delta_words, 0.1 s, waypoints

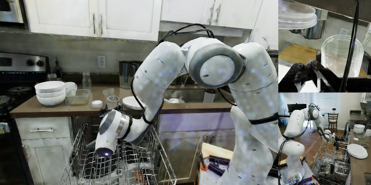R -139 358 743, -9 -12 99, -97 24 -6, 64. Camera 419, 2 34 94, 100 -6 0

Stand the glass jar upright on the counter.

R left 17 up 5 away 53 tipaway 5 cw 2 tipleft 14 close 40
